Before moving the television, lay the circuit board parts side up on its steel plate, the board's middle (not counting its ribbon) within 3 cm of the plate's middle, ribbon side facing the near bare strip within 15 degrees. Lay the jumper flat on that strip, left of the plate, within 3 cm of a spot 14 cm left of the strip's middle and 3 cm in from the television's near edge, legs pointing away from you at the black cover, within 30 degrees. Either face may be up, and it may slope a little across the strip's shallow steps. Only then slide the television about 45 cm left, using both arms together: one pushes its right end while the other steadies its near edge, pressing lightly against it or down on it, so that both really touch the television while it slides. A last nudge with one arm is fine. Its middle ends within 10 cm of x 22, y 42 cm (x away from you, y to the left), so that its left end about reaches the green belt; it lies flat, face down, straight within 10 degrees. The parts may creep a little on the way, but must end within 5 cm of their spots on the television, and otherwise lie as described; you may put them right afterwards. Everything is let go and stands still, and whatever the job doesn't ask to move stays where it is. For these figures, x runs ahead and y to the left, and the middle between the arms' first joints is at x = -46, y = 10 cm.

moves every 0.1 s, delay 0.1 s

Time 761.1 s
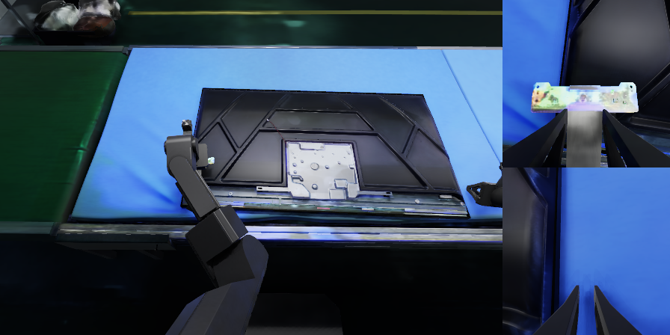C561 R678692332499579562599509491015e648623240 L455674345497597526599500511037e486654264

R490511501
R490510501
R490510501
R490510501
R492508501
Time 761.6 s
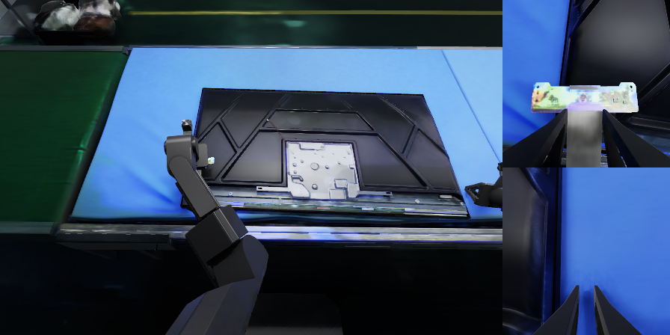C561 R677694332498579561599510491015e647623240 L455674345497597526599500511037e486654264

R496504500
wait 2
L502498502e500500500
L506494507502500500500e499499501
L513488514505501500500e498498503
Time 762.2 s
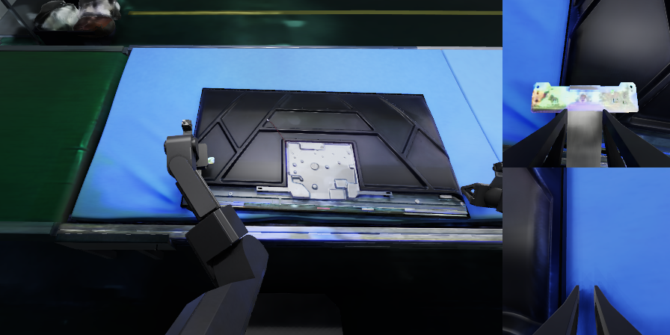C561 R676695333497579561599510491015e646624241 L455674346497597526599500511037e486654264

L521482521507503500500e496497505
L527476526508503499500e495496507
L533472529509504499500e494494510
L539468530510505499500e493493511
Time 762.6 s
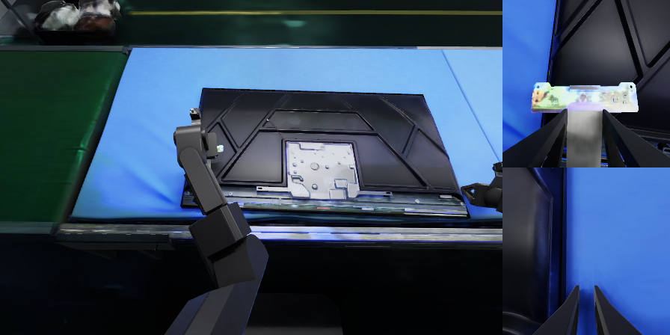C561 R676695333497579561599510491015e646624241 L465667354500594535599497510037e485652266

L545469528510506499500e491492512
L551469526509506499500e491491513
L555471522508506498500e491490514
L557474517508507498500e490489515
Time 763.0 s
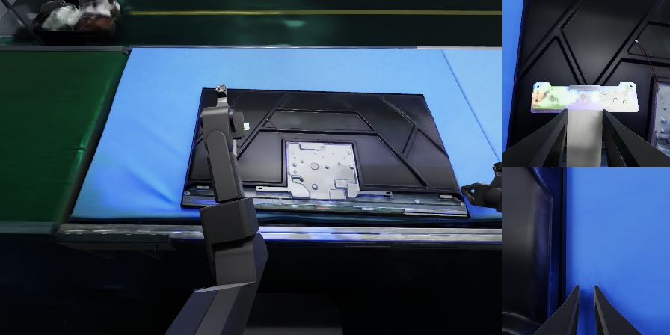C561 R676695333497579561599510491015e646624241 L487654364509588548599489502037e484649271

L557480511506507499500e489489514
L558488504503506500500e490488515
L558494499502506501500e491487515
L556501493500506502500e492487515
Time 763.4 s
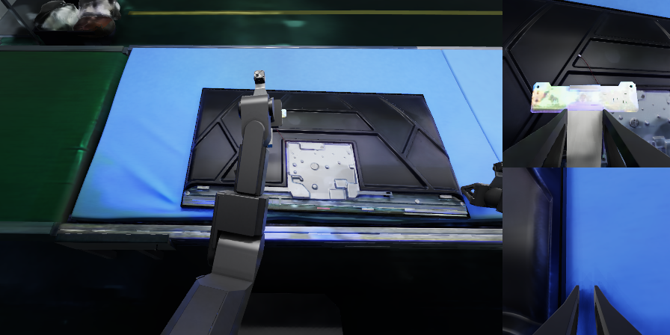C561 R676695333497579561599510491015e646624241 L513645367519583553598482493037e483644277

L550510488498505503500e493487514
L544516484498504504500e493487513
L537523481496503505500e494487512
L529528479495501507500e495488511
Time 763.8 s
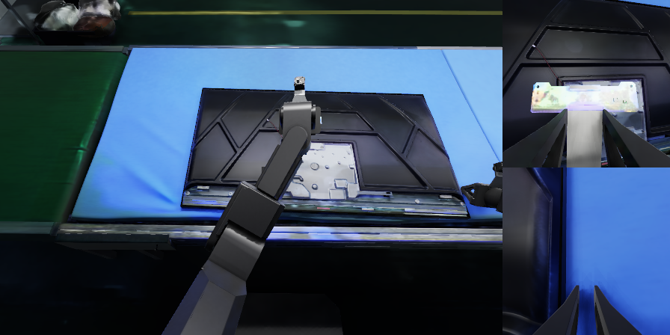C561 R676695333497579561599510491015e646624241 L537647361523584549597481488037e483639282

L520531480495500507500e496488510
L513533480496500508500e496490509
L504534481496498509500e496491508
L499533482496498509500e497491507
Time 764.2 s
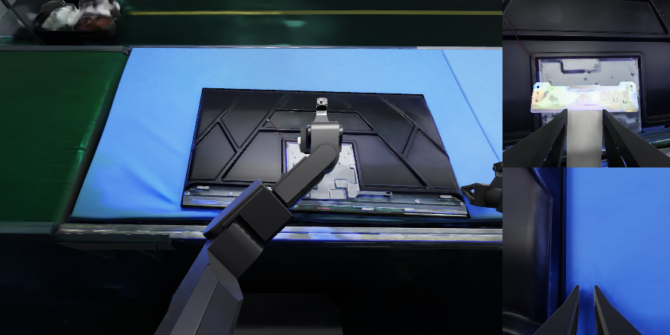C561 R676695333497579561599510491015e646624241 L549658351517589543598486489037e483634286

L495529485497498509500e497492506
L490526488497497509500e497493505
L489522492498497507500e497494504
L488517495499498506500e496496503
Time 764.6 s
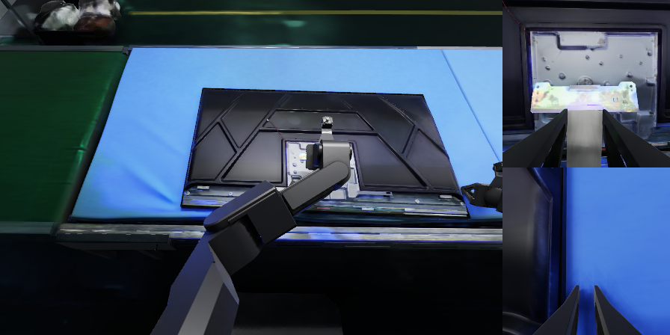C561 R676695333497579561599510491015e646624241 L550668344508592539600495492037e484631288

L488511499499498505500e495498502
L489507501499498503500e495499501
L490505503
L492504502
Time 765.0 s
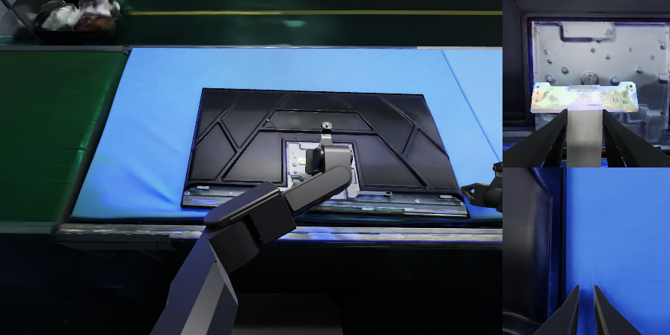C561 R676695333497579561599510491015e646624241 L549670342504592539600498493037e485630288

L492504502
L492504502
L492504502
L493503501
L495502501
L498501500
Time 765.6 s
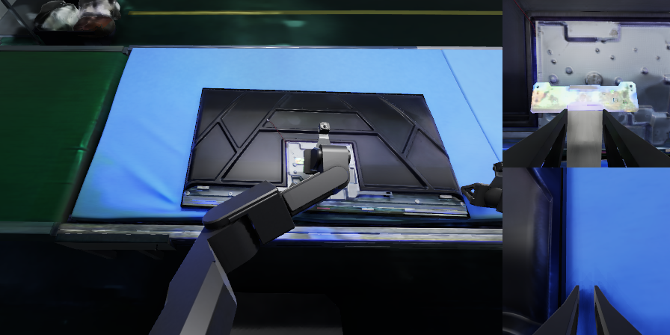C561 R676695333497579561599510491015e646624241 L548671343503592539600499494037e484630288

hold
hold
L502503500500501499500
L505505500500502498500
L509511499499502496500
